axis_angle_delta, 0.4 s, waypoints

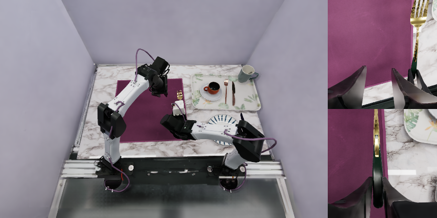R 266 -65 105, 87 -11 -47, 2 -96 27, 15. L 367 44 193, 38 -26 -89, -7 -97 25, 36. Camera -158 32 947, 49 0 -87, 1 -100 0

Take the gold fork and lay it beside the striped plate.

right position: 0.9 0.0 2.5; rotation: 0.14 -0.78 -0.62 5.7; gripper: 0.0
left position: -0.7 -5.5 -0.7; rotation: 0.56 0.13 0.82 2.8
